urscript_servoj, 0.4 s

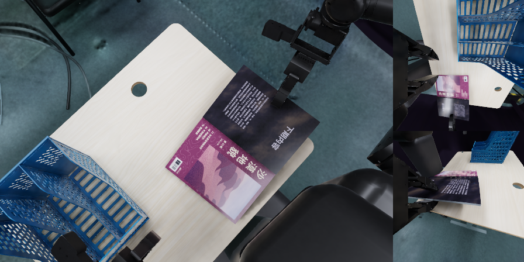R joints 0 -79 13 -106 -95 75 19, 245 -319 112, -14 59 -80, 18 -78 -60, 25. L joints -26 94 -43 -142 153 34 44, 226 175 194, 2 -46 -89, 5 -89 46, 45. Camera 207 39 993, 15 -16 -98, -72 -70 0
servoj([0.0019, -1.3863, 0.2280, -1.8510, -1.6515, 1.3152, 0.3338]) # right
rq_move(187) # right
servoj([-0.4453, 1.6331, -0.7575, -2.4716, 2.6674, 0.5897, 0.7714]) # left
rq_move(135) # left

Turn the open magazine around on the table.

servoj([-0.0051, -1.3835, 0.2320, -1.8491, -1.6407, 1.3209, 0.3253]) # right
rq_move(255) # right
servoj([-0.4458, 1.6828, -0.7547, -2.4566, 2.6620, 0.6128, 0.7357]) # left
